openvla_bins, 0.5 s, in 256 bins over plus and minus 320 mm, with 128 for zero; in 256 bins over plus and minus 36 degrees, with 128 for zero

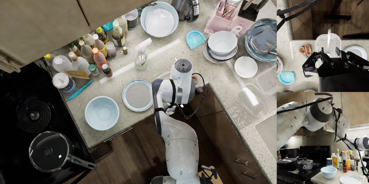R 202 4 1231, 7 32 94, -88 47 -10, 56. Camera 1303, 0 -18 -98

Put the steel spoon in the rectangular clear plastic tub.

128 130 106 128 128 128 254
